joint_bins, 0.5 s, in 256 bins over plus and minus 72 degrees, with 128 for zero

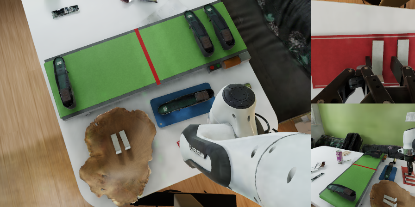R joints 3 17 -5 -148 -7 156 -24, 387 -30 30, -18 -9 -98, -46 89 0, 37. Camera 298 178 854, 24 0 -97, 5 -100 1

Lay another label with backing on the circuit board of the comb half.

128 128 128 128 128 128 128 110
